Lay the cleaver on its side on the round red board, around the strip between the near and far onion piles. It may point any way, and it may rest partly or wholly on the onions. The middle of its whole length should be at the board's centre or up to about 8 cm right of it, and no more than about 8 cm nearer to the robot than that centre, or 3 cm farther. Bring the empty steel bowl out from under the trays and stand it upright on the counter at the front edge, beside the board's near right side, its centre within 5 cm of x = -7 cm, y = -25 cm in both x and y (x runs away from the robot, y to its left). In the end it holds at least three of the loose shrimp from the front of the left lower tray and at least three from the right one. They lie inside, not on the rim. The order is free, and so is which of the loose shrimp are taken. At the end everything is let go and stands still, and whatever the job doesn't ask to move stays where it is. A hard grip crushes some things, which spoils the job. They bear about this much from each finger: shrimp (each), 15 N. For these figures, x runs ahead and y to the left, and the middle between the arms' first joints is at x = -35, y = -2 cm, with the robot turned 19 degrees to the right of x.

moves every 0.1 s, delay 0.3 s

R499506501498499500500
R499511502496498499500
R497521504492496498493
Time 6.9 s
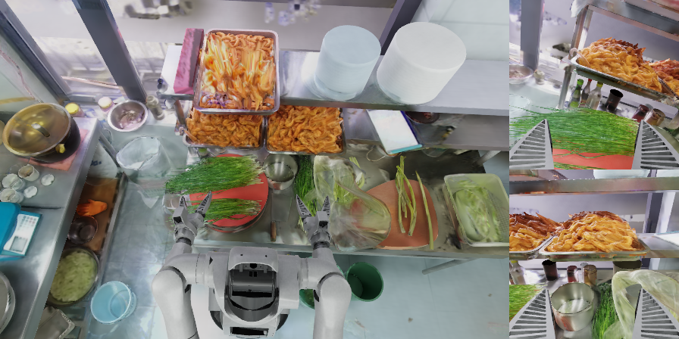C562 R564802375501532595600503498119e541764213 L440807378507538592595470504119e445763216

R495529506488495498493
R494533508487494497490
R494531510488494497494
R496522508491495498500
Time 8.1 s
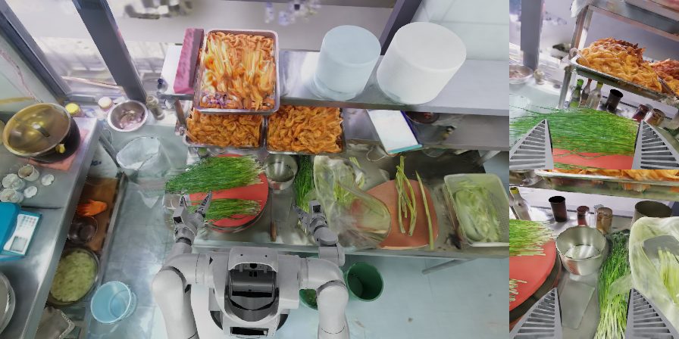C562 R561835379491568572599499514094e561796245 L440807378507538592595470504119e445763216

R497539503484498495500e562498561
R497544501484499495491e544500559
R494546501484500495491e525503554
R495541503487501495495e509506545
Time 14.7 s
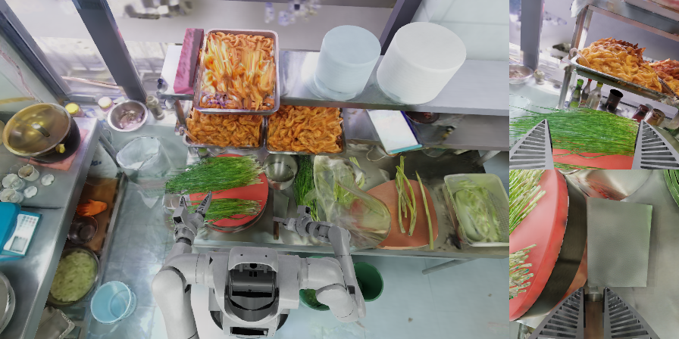C562 R531880374445573541579562496025e578801266 L440807378507538592595470504119e445763216

R509494500500500509490
R507490501500500510490
R506484501501500512490
R505473502501500509490
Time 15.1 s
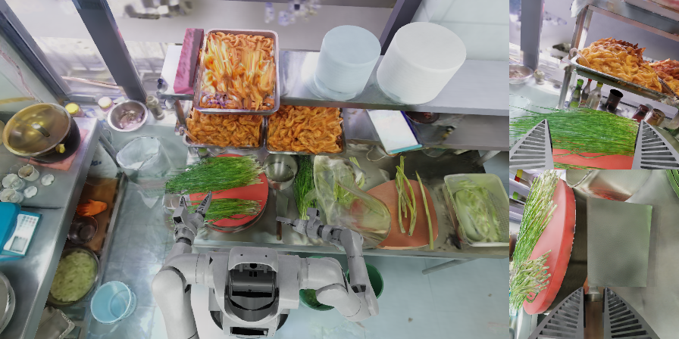C562 R535875372429558541562579495025e588796267 L440807378507538592595470504119e445763216

R504464502500500505490
R500472501
R497492496e505496496
R497499497e504497497
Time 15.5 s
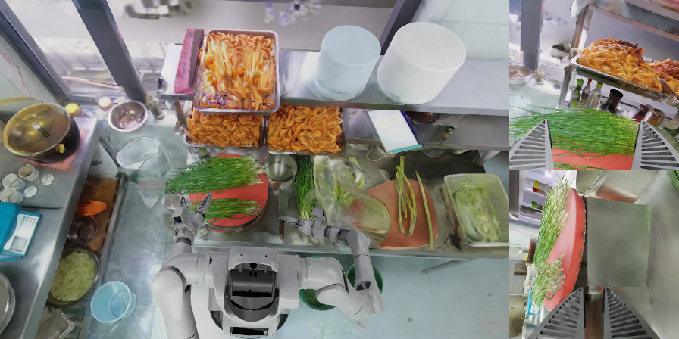C562 R538867373423548542551586496025e592795269 L440807378507538592595470504119e445763216

R498498499
R498498500
R497498500
R498499500
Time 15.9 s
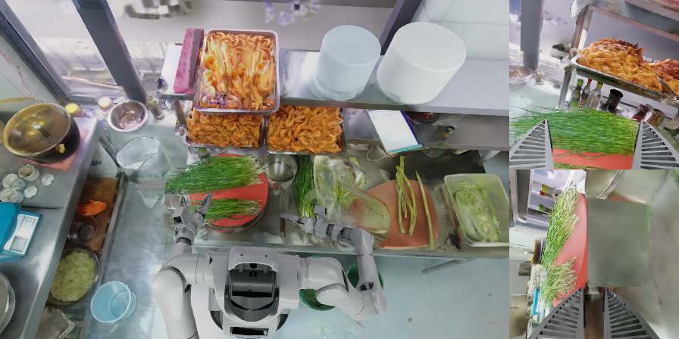C562 R538863373422547542550586496025e594793268 L440807378507538592595470504119e445763216

hold
hold
hold
R499491500500498500490
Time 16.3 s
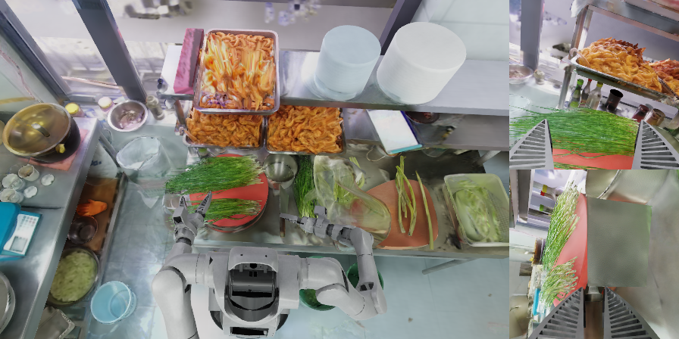C562 R537863373422547542550587496025e594793268 L440807378507538592595470504119e445763216

R498482500500497500490
R497466502501493500490
R497452505502490500490e526483522
R495445508502488499490e531479532
R493446507501486498490
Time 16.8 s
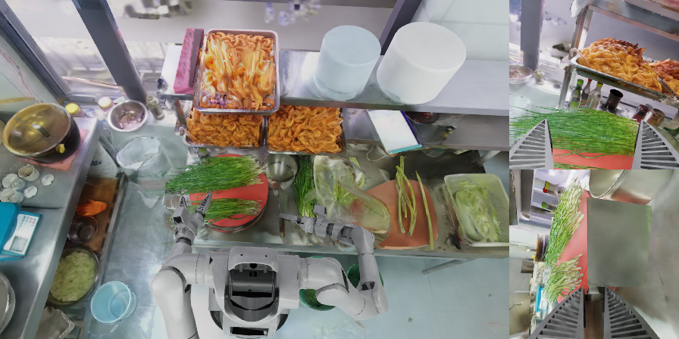C562 R536858372420546539549587497025e596792270 L440807378507538592595470504119e445763216

R481451512501485498490
R471454518502486499490e512484557
R469468523503489499490e507486551
R475480528503493498490
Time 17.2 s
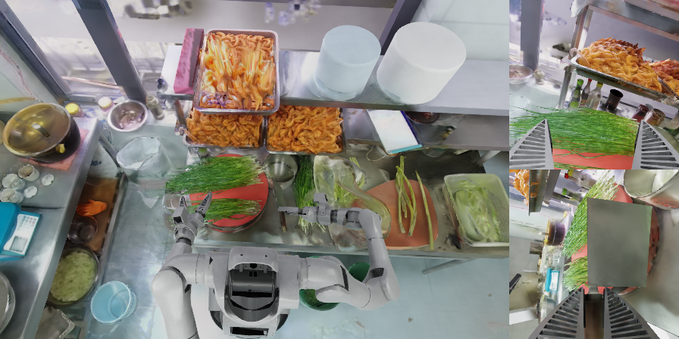C562 R532838373415546525548587505025e605786281 L440807378507538592595470504119e445763216

R473484528503494499490
R482486519503496500490
R480489517502496500490e499491526
R473496516501495500490e495491531
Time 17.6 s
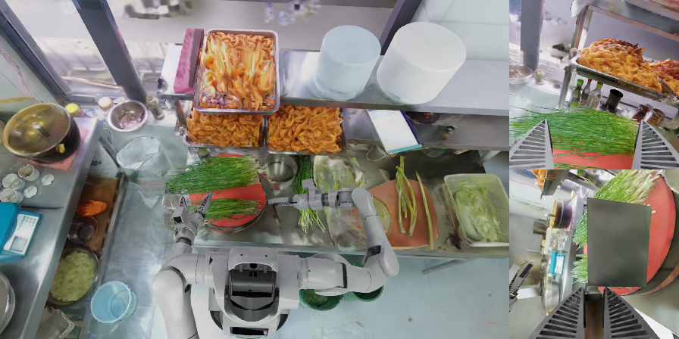C562 R520830379412547512548587512025e607783298 L440807378507538592595470504119e445763216

R472491527503495500490
R482490524503498500490
R479493517502497500490
R472497515501495500490e487492531
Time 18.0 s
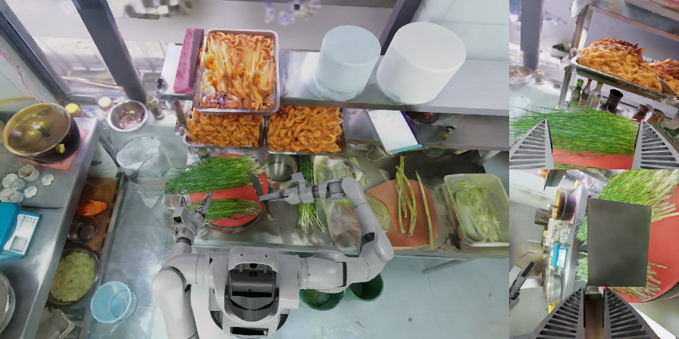C562 R510828384412546506547587516025e604782310 L440807378507538592595470504119e445763216

R465495519501494500490e482488538
R482490523503497499490
R480492522505498497490
R473503517505496494490
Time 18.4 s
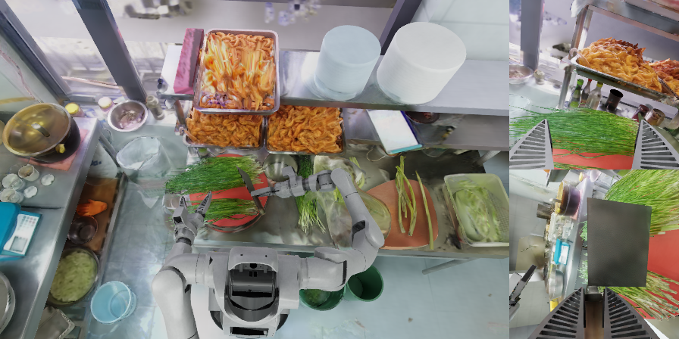C562 R500829388411546500545587518025e598782320 L440807378507538592595470504119e445763216

R471502514504496494490e485487526
R478503513507497490490e496485520
R485504517511499486490
R486506514512500484490
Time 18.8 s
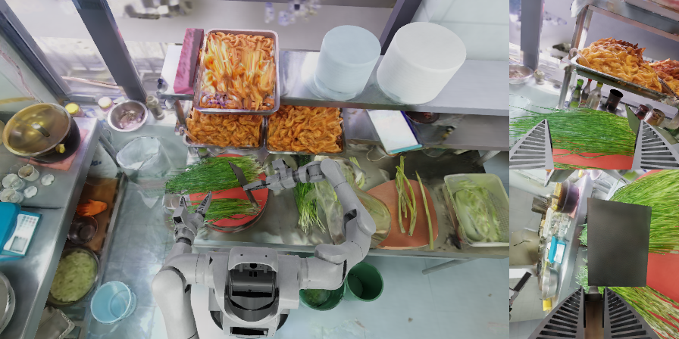C562 R491829394414551498549584523025e592780330 L440807378507538592595470504119e445763216

R485510506511499484490
R486510505511499485490
R486509506511499485490e492495510
R488510505511500484490e489495511
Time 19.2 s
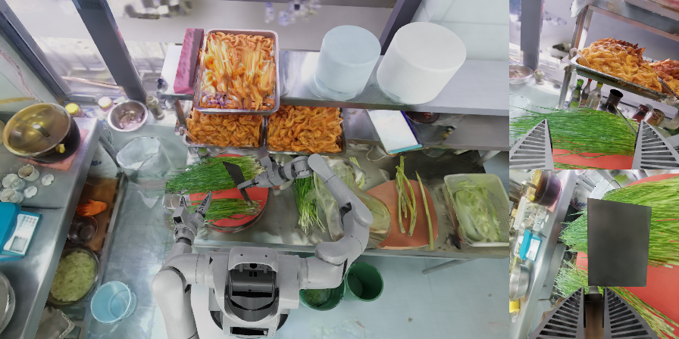C562 R485834399426568503565569532025e590776335 L440807378507538592595470504119e445763216

R490508508512500484490
R490509507512499485490
R491511504511499485490
R492511505511499485490
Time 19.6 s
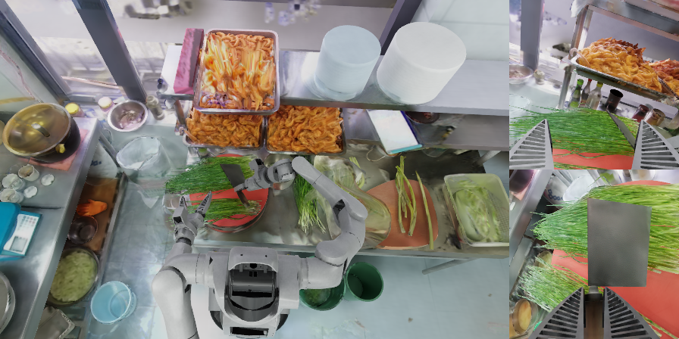C562 R482841399444582513579547540025e586776338 L440807378507538592595470504119e445763216

R493509506510500487490e485491514
R494505506508500490490e491486515
R497499511508500492490
R496498510507500494490
